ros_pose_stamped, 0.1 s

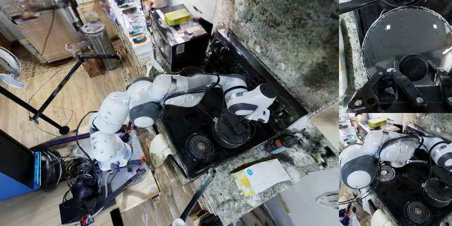R 678 -231 204, 0 0 -100, 10 100 0, 53. Camera 178 -382 1045, 21 41 -89, 90 -45 0
pose: {position: {x: 0.6778, y: -0.2305, z: 0.2036}, orientation: {x: 0.049, y: 0.999, z: -0.001, w: 0.002}}
gripper: {position: 0.0528}

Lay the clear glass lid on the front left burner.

pose: {position: {x: 0.6758, y: -0.2297, z: 0.2036}, orientation: {x: 0.050, y: 0.999, z: -0.001, w: 0.001}}
gripper: {position: 0.0125}
